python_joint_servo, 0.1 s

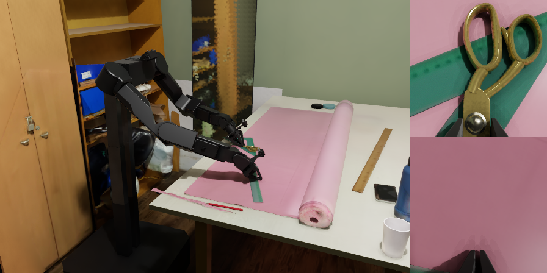R joints -53 4 35 -25 -25 18 28, 685 -93 15, 62 34 -71, 49 -87 0, 3. L joints 20 -36 -35 87 42 20 -45, 498 285 18, 65 -6 -76, -10 -100 0, 20. Camera 996 -1663 796, -33 88 -34, 94 35 0
right.servo_j([-0.917, 0.071, 0.611, -0.433, -0.444, 0.306, 0.481])
right.gripper.move(0.003)
left.servo_j([0.347, -0.628, -0.608, 1.522, 0.730, 0.350, -0.784])
left.gripper.move(0.020)

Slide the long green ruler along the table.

right.servo_j([-0.918, 0.066, 0.618, -0.415, -0.442, 0.314, 0.483])
right.gripper.move(0.004)
left.servo_j([0.345, -0.627, -0.607, 1.524, 0.728, 0.349, -0.785])
left.gripper.move(0.042)
